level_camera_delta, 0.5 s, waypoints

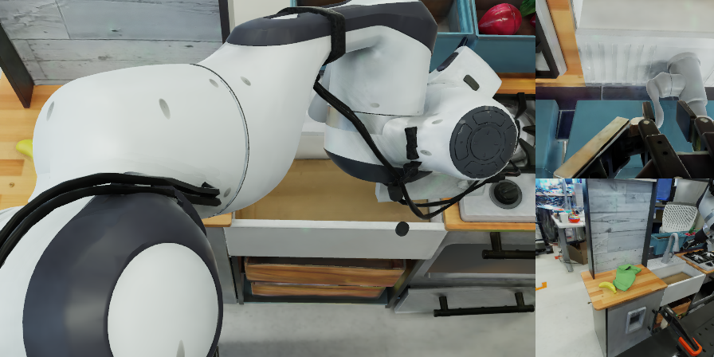R 176 802 482, -7 79 60, -100 -2 -8, 25. Camera 922, 0 91 41, 100 0 0

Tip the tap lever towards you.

R506507515489502497501
